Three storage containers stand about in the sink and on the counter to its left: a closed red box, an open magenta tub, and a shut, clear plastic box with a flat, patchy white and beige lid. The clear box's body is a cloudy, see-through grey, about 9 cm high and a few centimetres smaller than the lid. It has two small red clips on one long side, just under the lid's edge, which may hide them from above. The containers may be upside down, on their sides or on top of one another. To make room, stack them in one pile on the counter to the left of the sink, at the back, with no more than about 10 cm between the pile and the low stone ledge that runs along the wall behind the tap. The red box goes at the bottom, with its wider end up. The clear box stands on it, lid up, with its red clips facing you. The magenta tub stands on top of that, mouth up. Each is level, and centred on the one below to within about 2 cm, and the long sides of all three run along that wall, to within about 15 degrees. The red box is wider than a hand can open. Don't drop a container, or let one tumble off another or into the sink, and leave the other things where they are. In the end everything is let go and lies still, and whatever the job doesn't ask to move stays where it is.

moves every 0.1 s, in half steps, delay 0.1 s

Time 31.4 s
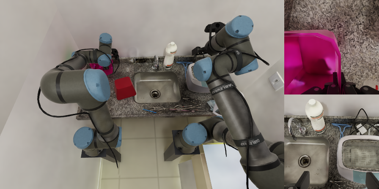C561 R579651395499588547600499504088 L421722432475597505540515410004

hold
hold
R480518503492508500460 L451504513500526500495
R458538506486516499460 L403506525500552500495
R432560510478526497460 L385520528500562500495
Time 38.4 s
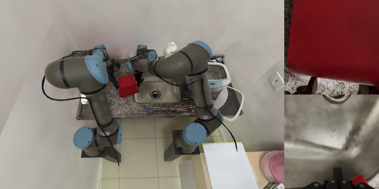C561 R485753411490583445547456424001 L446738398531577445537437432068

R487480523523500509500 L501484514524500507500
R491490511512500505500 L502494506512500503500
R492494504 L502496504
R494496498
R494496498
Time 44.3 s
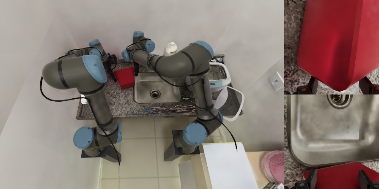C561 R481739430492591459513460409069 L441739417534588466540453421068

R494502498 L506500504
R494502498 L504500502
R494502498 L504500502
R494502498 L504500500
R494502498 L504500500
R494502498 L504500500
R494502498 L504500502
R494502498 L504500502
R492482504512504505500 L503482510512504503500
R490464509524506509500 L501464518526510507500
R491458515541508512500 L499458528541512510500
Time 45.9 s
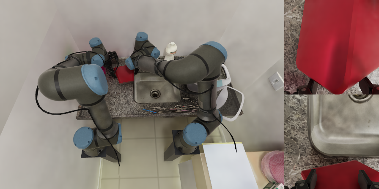C561 R480732434482598491508493401069 L440732424523597494536486408068

R494496498 L506498500
R492498498 L506498500
R494498498 L506496500
R492498500 L506496502
R492498500 L506498502
R492498500 L506498502
R492498500 L506498500
R492494504512502503500 L503494510512502501500
R492490508524504507500 L501490518524504505500
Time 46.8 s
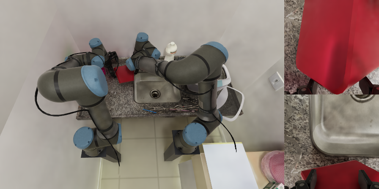C561 R480732434481598493508495400069 L440732425523597496536488407068

R491488513539508510500 L499488526538508508500
R491486517545508512500 L499488528544510508500
R491488517549510509500 L500490530548512507500
R491490517549508509500 L500492530548510507500
R489494517548508507500 L498496530548510507500
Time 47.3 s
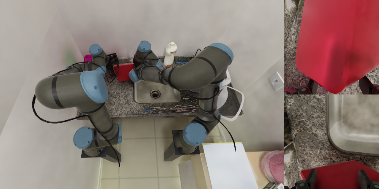C561 R479730437476594525501526403069 L439730431517595525530519407068

R489498517549508509500 L498498530548510505500
R489502515548510507500 L498502530548512505500
R491508513548510505500 L499506528548512505500
R489510515548508503500 L499512528548512503500
R489514515548508503500 L499514528548512503500
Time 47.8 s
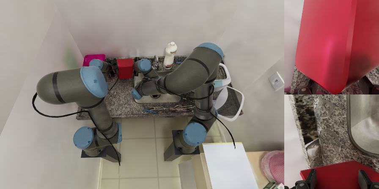C561 R478730441475576561492561421069 L437730438515580559521555419068

R489522513540506504500 L499520524540510502500
R490526509534506502500 L501524520534508502500
R492526506524502501500 L503526514522506499500
R492524502518502501500 L505524510518506499500
R492514500508500500500 L504514504508504500500
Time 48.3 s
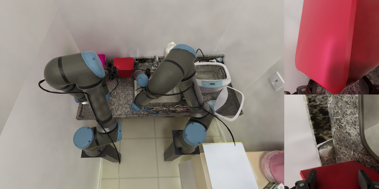C561 R477734444477555581487580442069 L436734443518561577516576437068

R492508498 L504506500
R494500498 L504498500
R494500498 L506498500
R494500498 L506498500
R494500498 L506498500
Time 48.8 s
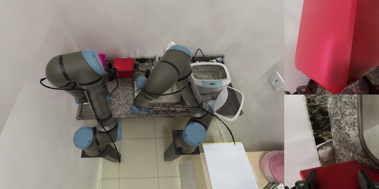C561 R477736444478553582487582444069 L436736443519559579515577438068

R494500498 L506498500
R494500498 L506498500
R504498496 L496496496
R514496493 L486494493
R530476464 L470474466
R543460442 L463456442
R566448426492496496500 L467466438496476506500
R585454433483492489500 L477490453491450513500
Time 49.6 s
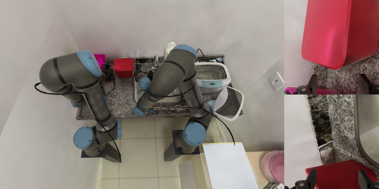C561 R483731437477553581487581443069 L431731436518559579515577438068

R603454438477488485500 L486512461487430517462
R605456440475486483500 L488514457487426517462
R607454440475486483500 L491516450489426517464
R607452438475486483500 L493516444489426517481
R609452438475486483500 L495514438491426519500
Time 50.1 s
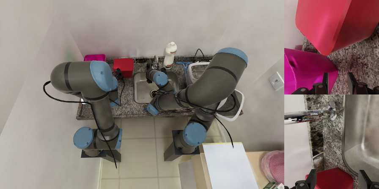C561 R505721423477570568503570429069 L428733426470566569538575445031

R609454438473484483500 L497514438491426519500
R609456440475484483500 L501510436493428520500
R605456444475486485500 L501508436493430518500
R597458449477488487500 L503502440497436520500
R592458451479488487500 L505502442497440520500
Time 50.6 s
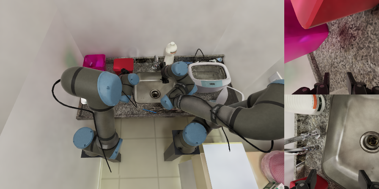C561 R529711409480585550520553418069 L427736411429562535552579466030

R591458447479486487500 L505500444499444526500
R595454445479486485500 L503498442501444528500
R605450440475486485500 L495494444506448540500
R611446436475486483500 L491490446509450550500
R609448440475486485500 L484486459511464557500
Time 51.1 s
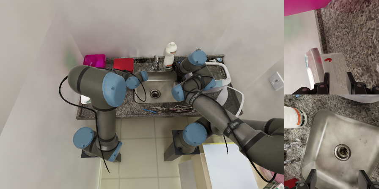C561 R552701396486594531534534412069 L427736398409542498542590489030

R601452445477486487500 L478484469513476557500
R576464460481490491500 L477488481510490546500
R558472469488492493500 L479490491508496536500
R527486485494496496500 L488494497503500518500
R512494495 L496498500500500508500
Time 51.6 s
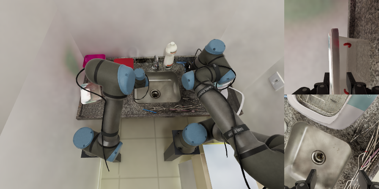C561 R570692385492598516544518412069 L423733392401507487507600500030

R500498502
hold
hold
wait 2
L468504494
L435506489
